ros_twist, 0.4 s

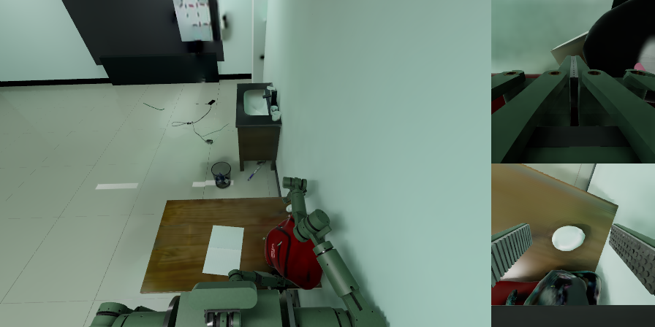R 687 -359 123, 34 -1 -94, 32 -94 13, 83. L 218 -274 59, 3 -82 -57, 48 52 -71, 0. Camera -53 -62 1267, 69 0 -72, -2 -100 -2

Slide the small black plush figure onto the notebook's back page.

right_twist: {linear: {x: 0.000, y: 0.000, z: 0.000}, angular: {x: 0.00, y: 0.00, z: 0.00}}
right_gripper: {position: 0.085}
left_twist: {linear: {x: 0.003, y: 0.001, z: -0.007}, angular: {x: 0.00, y: 0.00, z: 0.00}}
left_gripper: {position: 0.000}
